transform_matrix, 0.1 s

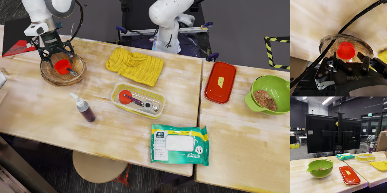R 256 -540 57, 44 12 -89, -34 94 -4, 85. Camera 835 -153 821, -46 1 -89, 3 100 0
matrix: -0.831 -0.340 0.440 0.256 -0.320 0.940 0.122 -0.540 -0.455 -0.039 -0.890 0.057; gripper: 0.085

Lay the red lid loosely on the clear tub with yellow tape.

matrix: -0.831 -0.342 0.438 0.256 -0.321 0.939 0.124 -0.538 -0.453 -0.038 -0.890 0.058; gripper: 0.086
